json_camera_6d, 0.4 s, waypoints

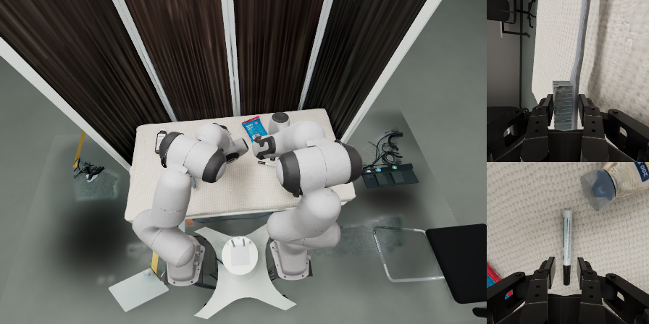R 159 -32 1285, 2 47 88, -23 86 -45, 27. L -262 63 1310, -83 47 30, 44 23 87, 30. Camera 1235, -2 -46 -89
{"right": {"position": [0.159, -0.032, 1.285], "rotation": [0.973, 0.190, -0.127, -0.228, 0.864, -0.448], "gripper": 0.027}, "left": {"position": [-0.262, 0.063, 1.310], "rotation": [-0.339, -0.855, 0.393, 0.440, 0.225, 0.869], "gripper": 0.030}}

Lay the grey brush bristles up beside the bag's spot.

{"right": {"position": [0.159, -0.032, 1.285], "rotation": [0.973, 0.190, -0.128, -0.228, 0.864, -0.448], "gripper": 0.027}, "left": {"position": [-0.260, 0.069, 1.320], "rotation": [-0.341, -0.853, 0.396, 0.448, 0.222, 0.866], "gripper": 0.000}}
